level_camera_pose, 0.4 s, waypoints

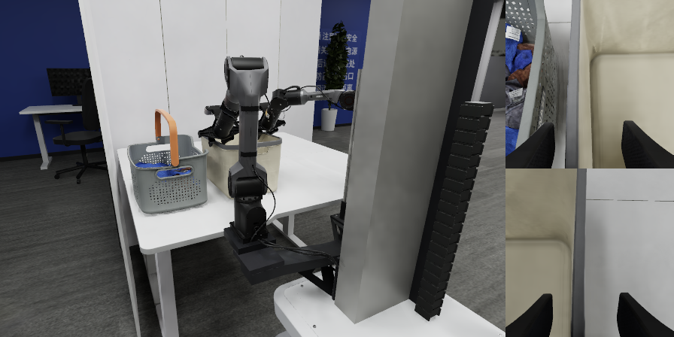R 44 278 1267, -25 76 60, 91 -3 42, 44. L -137 268 1102, -32 69 65, 90 0 44, 44. Camera 474, 0 32 95, 100 0 0
R511569567475576560591497542044 L466567525468569565590500544044

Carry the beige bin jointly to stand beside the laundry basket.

R512564565474574562591497542044 L467562524467566568590501543045
